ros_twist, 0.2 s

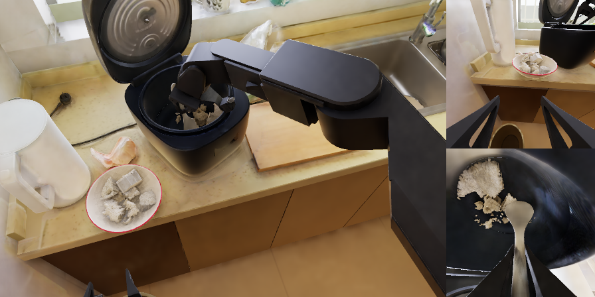R 646 26 175, 21 29 -93, -84 55 -2, 16. L 307 253 89, 97 7 -24, 7 -100 0, 70. Camera 113 71 773, 54 -15 -83, -27 -96 0

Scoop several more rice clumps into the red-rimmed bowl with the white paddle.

right_twist: {linear: {x: -0.009, y: -0.020, z: 0.171}, angular: {x: 0.22, y: 0.02, z: -1.25}}
right_gripper: {position: 0.000}
left_twist: {linear: {x: 0.000, y: 0.000, z: 0.000}, angular: {x: 0.00, y: 0.00, z: 0.00}}
left_gripper: {position: 0.070}
